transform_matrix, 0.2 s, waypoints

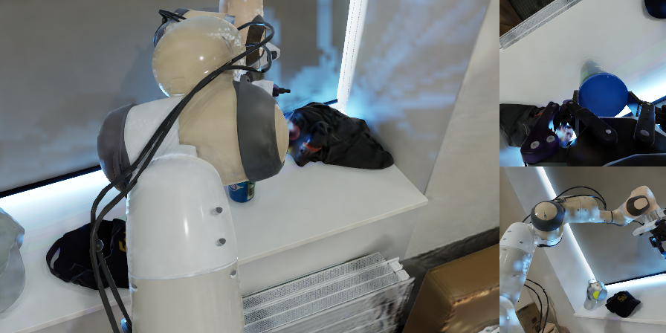R 708 -204 223, 0 1 -100, 36 93 1, 77. Camera -185 1 907, 73 -19 -66, -25 -97 0
matrix: -0.935 0.356 -0.002 0.708 0.356 0.935 0.015 -0.204 0.008 0.013 -1.000 0.223; gripper: 0.077

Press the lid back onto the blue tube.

matrix: -0.934 0.356 0.020 0.711 0.356 0.935 0.002 -0.205 -0.018 0.009 -1.000 0.223; gripper: 0.060
